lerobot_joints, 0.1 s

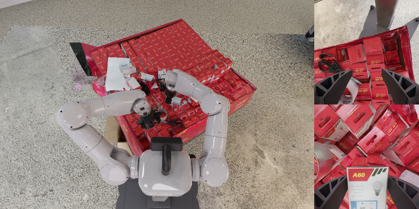R joints 24 -83 -47 -65 74 45 50, 510 -48 64, 4 4 -100, 97 -25 3, 58. L joints 126 52 -133 -123 -38 -13 -53, 280 63 131, -10 -27 -96, -38 90 -22, 64. Camera -170 42 1169, 50 0 -87, 3 -100 2
{"right_j1.pos": 23.6, "right_j2.pos": -82.7, "right_j3.pos": -47.3, "right_j4.pos": -65.3, "right_j5.pos": 74.5, "right_j6.pos": 45.2, "right_j7.pos": 50.3, "right_grip.pos": 65, "left_j1.pos": 126.1, "left_j2.pos": 52.0, "left_j3.pos": -132.8, "left_j4.pos": -123.4, "left_j5.pos": -37.8, "left_j6.pos": -13.0, "left_j7.pos": -53.2, "left_grip.pos": 72}

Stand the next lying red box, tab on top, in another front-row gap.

{"right_j1.pos": 24.1, "right_j2.pos": -83.4, "right_j3.pos": -48.6, "right_j4.pos": -65.1, "right_j5.pos": 75.1, "right_j6.pos": 44.7, "right_j7.pos": 50.5, "right_grip.pos": 58, "left_j1.pos": 125.1, "left_j2.pos": 46.9, "left_j3.pos": -132.3, "left_j4.pos": -119.7, "left_j5.pos": -34.7, "left_j6.pos": -20.9, "left_j7.pos": -54.1, "left_grip.pos": 71}
